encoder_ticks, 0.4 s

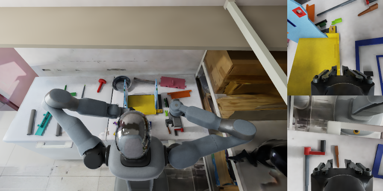R joints 64 19 -98 134 -6 37 -73, 281 -234 74, 2 2 -100, -10 99 1, 33. L joints 111 53 -60 -128 -70 13 -6, 396 15 62, 34 -52 -78, -92 -1 -39, 15. Camera -174 -43 1177, 56 1 -83, 1 -100 -1
2780,2263,938,3570,1982,2463,1212,33,3314,2657,1363,588,1247,2191,1983,15

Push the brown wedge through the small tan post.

2821,2279,882,3595,1954,2477,1224,34,3314,2657,1363,588,1247,2191,1983,16
